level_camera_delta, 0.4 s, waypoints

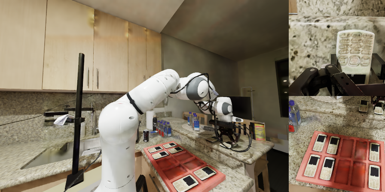R 608 331 618, 1 100 -1, -42 1 91, 55. Camera 467, 0 -5 100, 100 1 0

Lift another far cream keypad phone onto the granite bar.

R500491501501499500513
